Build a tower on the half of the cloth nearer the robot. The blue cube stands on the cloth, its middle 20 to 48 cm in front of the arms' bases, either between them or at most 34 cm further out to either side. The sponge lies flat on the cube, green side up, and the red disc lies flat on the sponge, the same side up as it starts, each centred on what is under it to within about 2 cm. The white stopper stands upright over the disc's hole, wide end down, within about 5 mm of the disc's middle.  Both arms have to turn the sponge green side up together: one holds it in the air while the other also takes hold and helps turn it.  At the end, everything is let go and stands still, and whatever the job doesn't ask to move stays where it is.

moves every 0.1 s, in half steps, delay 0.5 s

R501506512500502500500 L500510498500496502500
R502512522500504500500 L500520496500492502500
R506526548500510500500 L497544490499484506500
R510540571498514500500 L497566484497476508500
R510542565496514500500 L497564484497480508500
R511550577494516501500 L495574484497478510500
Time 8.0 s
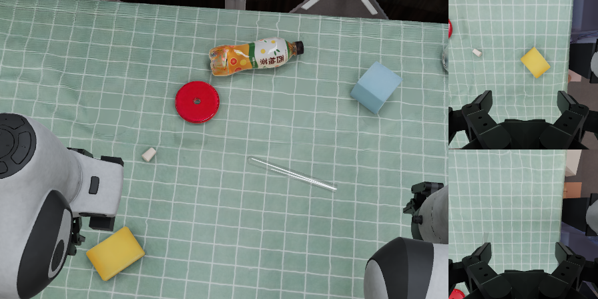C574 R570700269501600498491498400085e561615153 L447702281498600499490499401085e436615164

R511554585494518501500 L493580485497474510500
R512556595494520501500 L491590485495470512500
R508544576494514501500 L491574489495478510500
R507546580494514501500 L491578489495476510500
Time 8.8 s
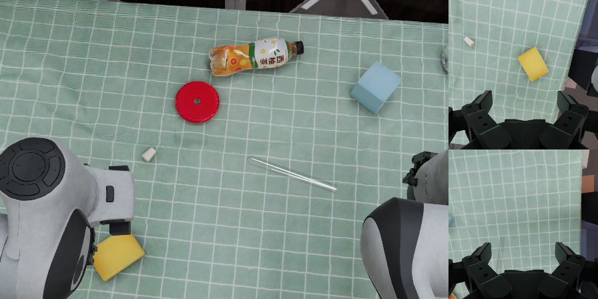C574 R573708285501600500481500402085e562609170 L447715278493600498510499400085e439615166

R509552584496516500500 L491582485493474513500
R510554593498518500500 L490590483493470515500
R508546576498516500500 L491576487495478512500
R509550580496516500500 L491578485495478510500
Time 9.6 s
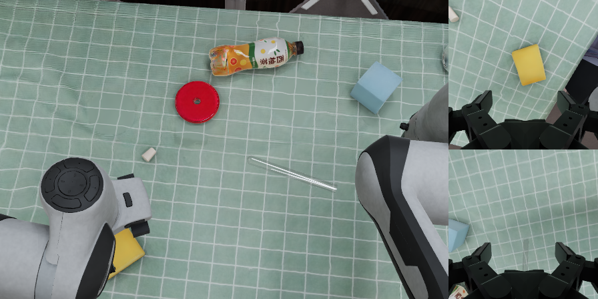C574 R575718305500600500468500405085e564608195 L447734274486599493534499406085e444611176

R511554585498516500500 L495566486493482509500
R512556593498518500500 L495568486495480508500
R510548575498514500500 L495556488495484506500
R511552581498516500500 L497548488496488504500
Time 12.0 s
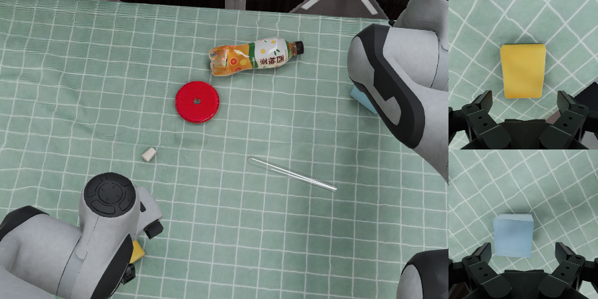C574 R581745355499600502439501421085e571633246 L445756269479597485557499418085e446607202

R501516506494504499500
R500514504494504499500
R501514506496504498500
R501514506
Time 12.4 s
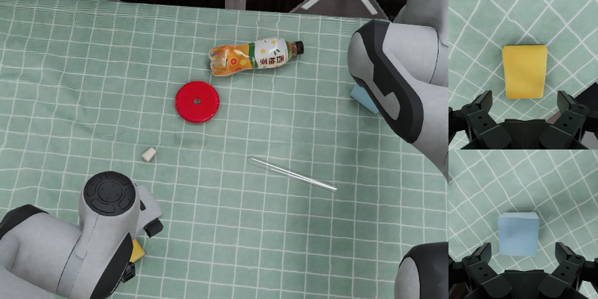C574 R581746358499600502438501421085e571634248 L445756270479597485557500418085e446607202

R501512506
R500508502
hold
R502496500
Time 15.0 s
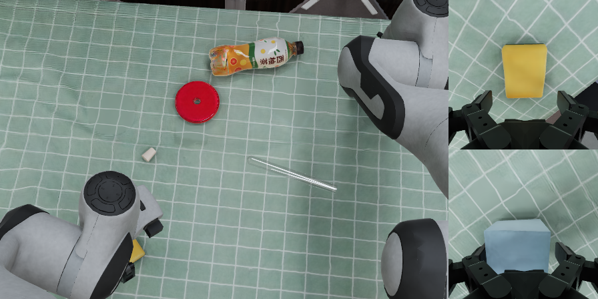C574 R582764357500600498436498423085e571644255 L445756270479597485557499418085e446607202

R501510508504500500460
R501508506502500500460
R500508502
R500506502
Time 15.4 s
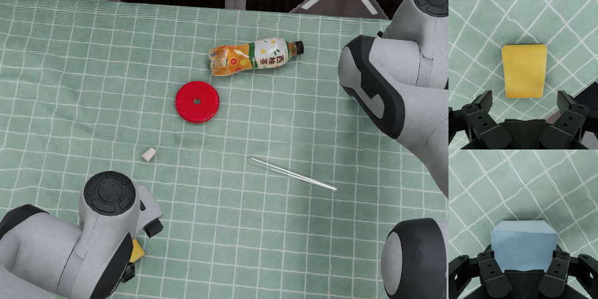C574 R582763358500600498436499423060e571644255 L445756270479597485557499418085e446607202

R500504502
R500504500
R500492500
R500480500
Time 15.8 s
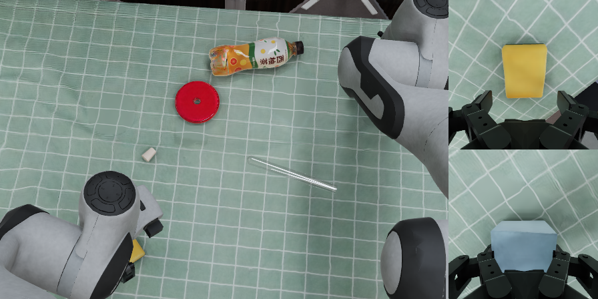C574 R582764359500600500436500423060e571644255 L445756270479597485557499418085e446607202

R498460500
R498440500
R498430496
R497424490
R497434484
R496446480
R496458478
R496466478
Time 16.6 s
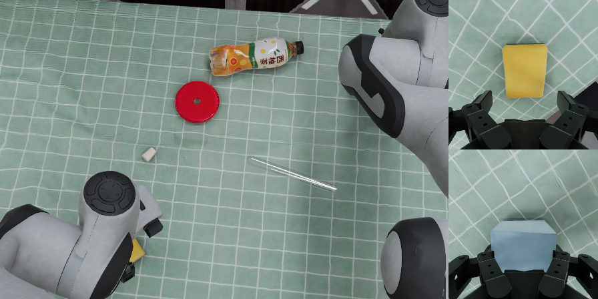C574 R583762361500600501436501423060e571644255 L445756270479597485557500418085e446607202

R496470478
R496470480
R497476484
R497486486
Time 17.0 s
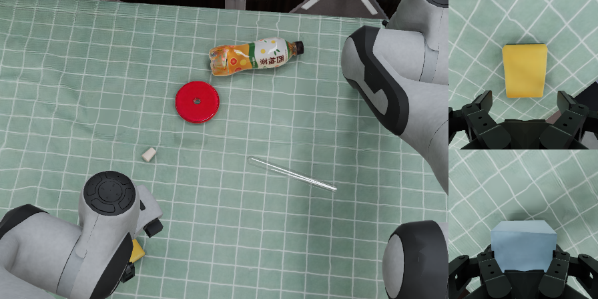C574 R583757362500600502436502423060e571642254 L445756270479597485557500418085e446607202

R499498488
R499506492
R502508496
R500506502
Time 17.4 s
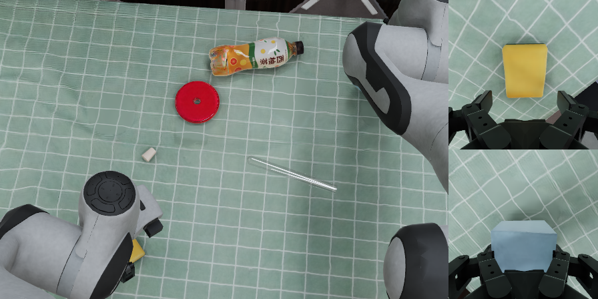C574 R583754360500600500436500423060e571641253 L445756270479597485557500418085e446607202

R501502506
R501500508
R501500508
R501500508
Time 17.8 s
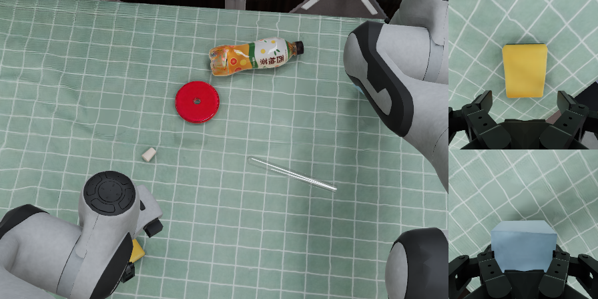C574 R582753358500600499436499423060e571639252 L445756270479597485557500418085e446607202

R501500506
R500502504
hold
hold
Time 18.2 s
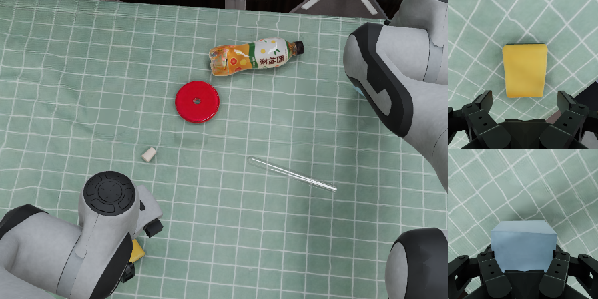C574 R582753358500600499436499423060e571639252 L445756270479597485557500418085e446607202

hold
R491500493
R483498483500496500490
R461494463500490500490
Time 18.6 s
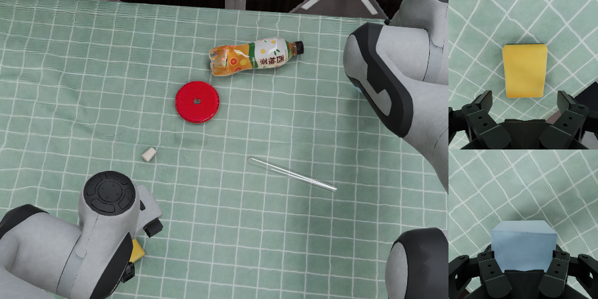C574 R582753359500600500436500423060e570639251 L445756270479597485557499418085e446607202

R445488442500486500490
R451484444500486500490
R446478432500484500490
R444476427500482500490
R437476419500480500490
R452480434500484500490
R450482430500484500490
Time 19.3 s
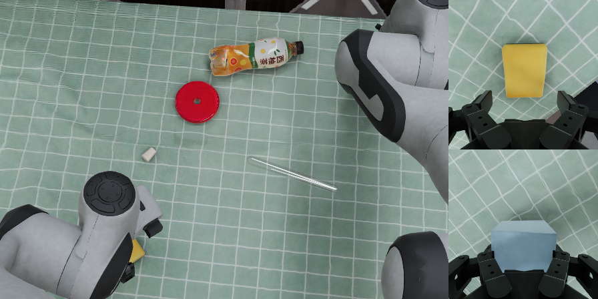C574 R577754356500600500438500422060e569637250 L445756270479597485557499418085e446607202

R448484428500482498490
R439486423500480498490
R453488438500482498490
R450486434500480498490
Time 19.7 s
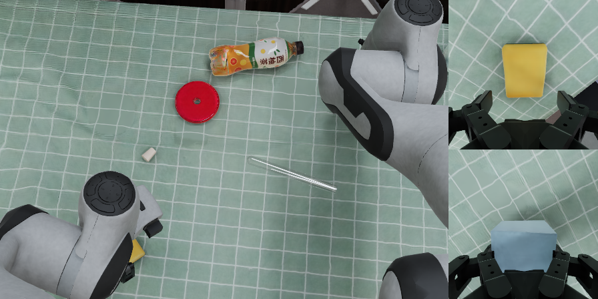C574 R568752347499600500444499417060e566631244 L445756270479597485557499418085e446607202

R450486432502480496490
R443488425502478496490
R457490437502482496490
R452490436502480496490
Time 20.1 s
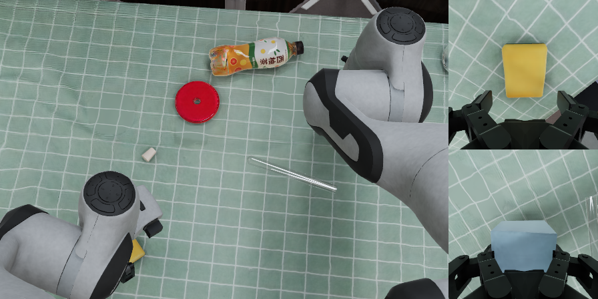C574 R561751340499600499448499415060e564626239 L445756270479597485557499418085e446607202

R452490434502478496490
R444492427502476496490
R459492441501480494490
R455494438501480494490
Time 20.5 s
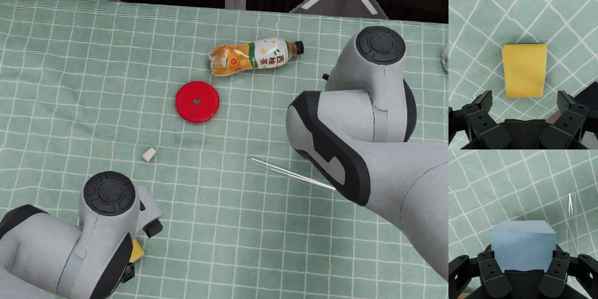C574 R551750331498600499454498411060e562622234 L445756270479597485557499418085e446607202

R452496436501480494490
R446498428501478494490
R459496443503482494490
R457498441503482494490
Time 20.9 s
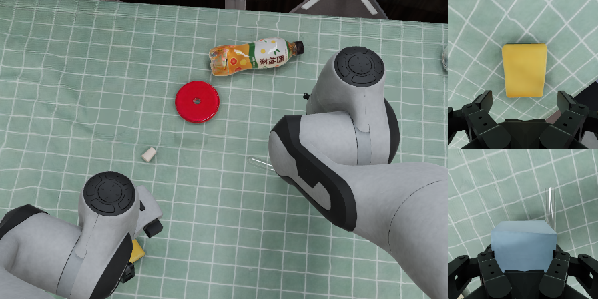C574 R543750322497600499461498408060e560619229 L445756270479597485557499418085e446607202

R455498438503482494490
R446500430504480496490
R459498443504484496490
R455500442503484494490
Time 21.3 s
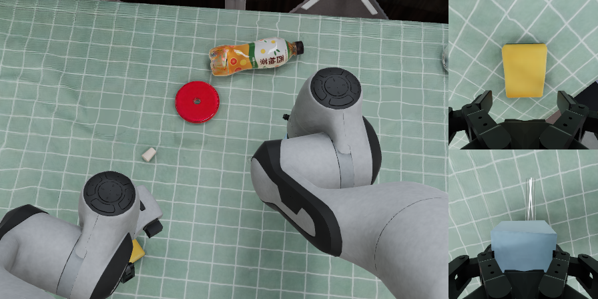C574 R534751314498600498468498405060e558617225 L445756270479597485557499418085e446607202

R453502440503484494490
R444506433503482494490
R457504445504484496490
R455508444504484496490
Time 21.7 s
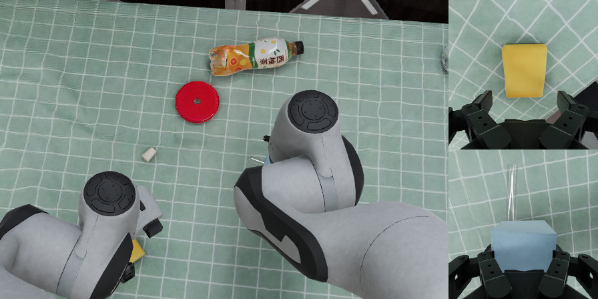C574 R526753306498600498475498403060e556615222 L445756270479597485557499418085e446607202

R455510444504484496490
R457510447504486496490
R457520447503486494490
R460528451503486494490
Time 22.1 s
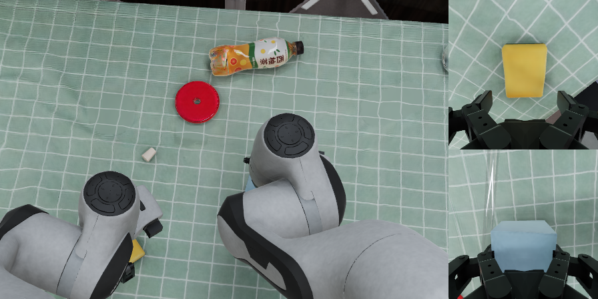C574 R518754298498600498482498402060e554614219 L445756270479597485557499418085e446607202

R473534466504490496490
R482540479504492496490
R491538493502494498490
R494536499
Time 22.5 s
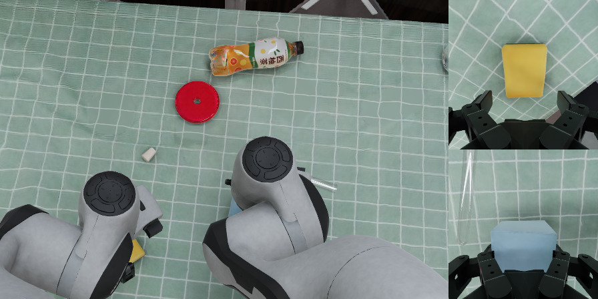C574 R512757291498600498488498401060e552614218 L445756270479597485557499418085e446607202

R494528503
R496522504
R497516506
R497512506
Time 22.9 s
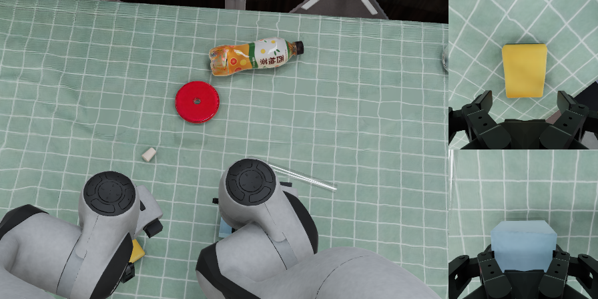C574 R509761286499600499492499400060e551614218 L445756270479597485557499418085e446607202

R497512506502498496525
R497512506502498496525
R497510506502498498525
R497508506500498500518
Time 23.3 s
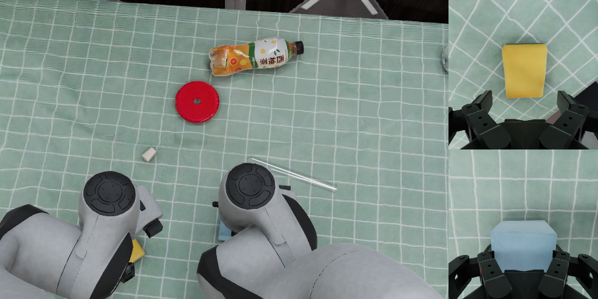C574 R508763285498600499492499400060e550615220 L445756270479597485557499418085e446607202

R497506506500498500506
R497502506
R499500506
hold
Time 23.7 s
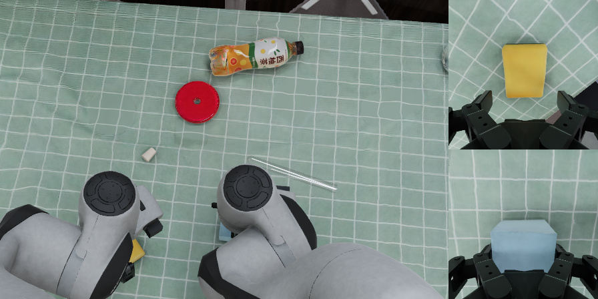C574 R508763285500600500493500400078e550616221 L445756270479597485557499418085e446607202

hold
hold
R498498496
R498498496
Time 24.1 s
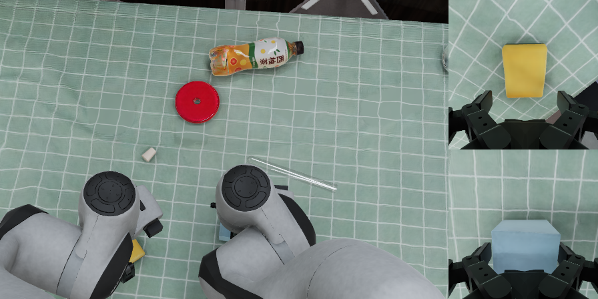C574 R508764286500600500493500400085e550616222 L445756270479597485557499418085e446607202

R500488496
R502478498
R504450498
R504424498
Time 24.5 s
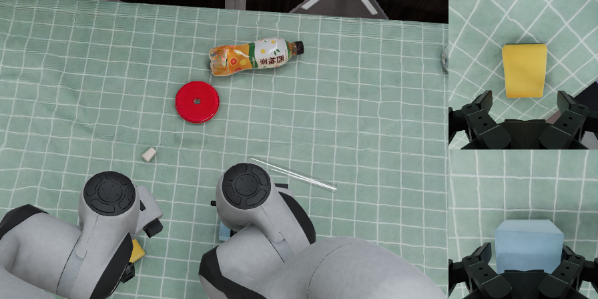C574 R508764287500600500493500400085e550616222 L445756270479597485557499418085e446607202

R506400496
R505386492
R507396487
R507414483
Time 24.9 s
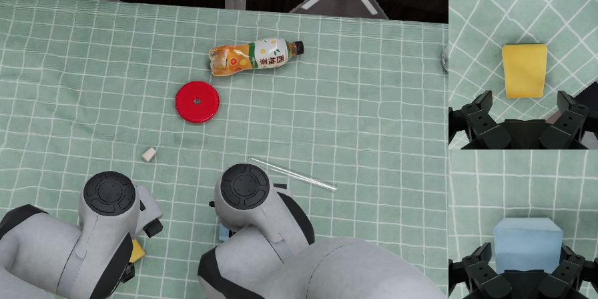C574 R507764287499600500494500400085e550616222 L445756270479597485557499418085e446607202

R506444481
R506468479
R506484477
R506488477
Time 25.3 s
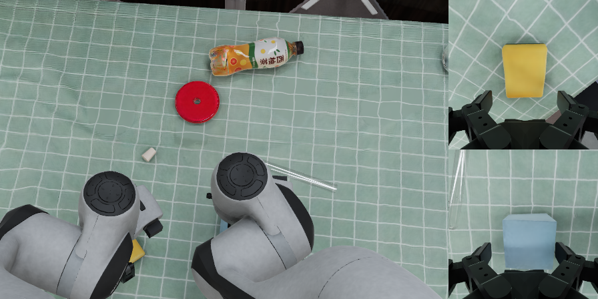C574 R507752289501600501493501400085e552613215 L445756270479597485557499418085e446607202

R506488477
R506488477
R506488481
R505488486
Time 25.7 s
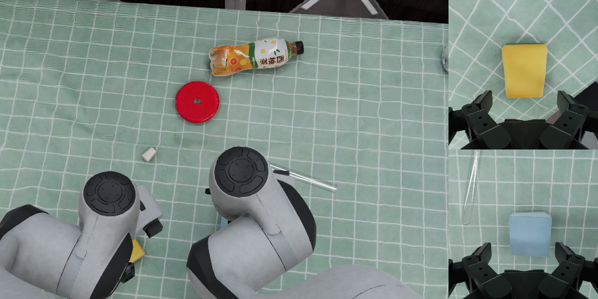C574 R507747289501600502493502400085e553611209 L445756270479597485557499418085e446607202

R505490490
R503494494
R500498496
hold
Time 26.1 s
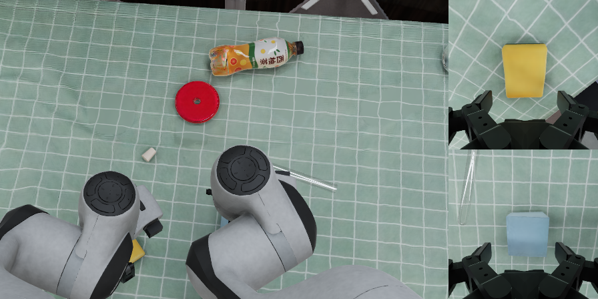C574 R507747287500600500493500400085e553611208 L445756270479597485557499418085e446607202

R496504500
R496504502
R496504502
R496504502
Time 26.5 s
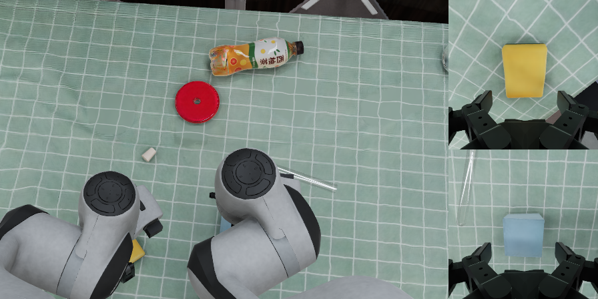C574 R509745286500600500493500400085e554610206 L445756270479597485557499418085e446607202

R496504502
R496504502
R496504502
R496504502
R496500504500502504500 L498510498
R499498506501502510500 L496520496
R501490508502500520500 L491540493
R507482513503500530500 L487560491
R517472517505500540500 L485576491
R530462520510500543500 L491588489494494499500
R536454519512500547500 L499584492492492497500
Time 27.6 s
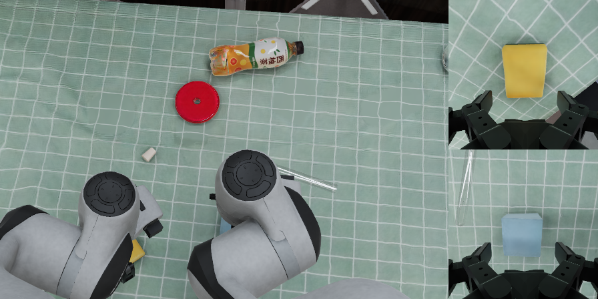C574 R508745285498600499493499400085e554610205 L445756270479597485557500418085e446607203

R537450515512502547500 L505574494492492495500
R535448511510502547500 L510554501491494493500
R531450507508500549500 L509538509494494495500
R527448506506500550500 L507526515496496496500
